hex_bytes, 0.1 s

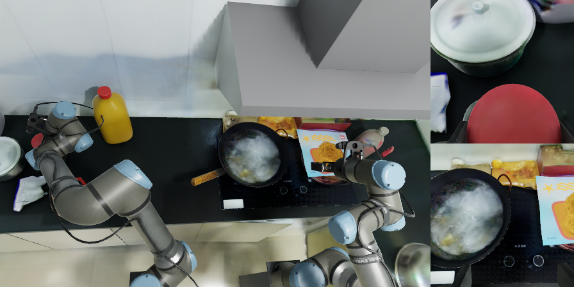R 535 865 406, -6 87 49, 100 2 8, 88. L -611 1165 571, -57 82 -5, -8 0 100, 88. Camera 1292, 13 87 47, 99 -14 0

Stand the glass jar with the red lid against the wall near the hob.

8008008008008008000007FA80180A80080080074E
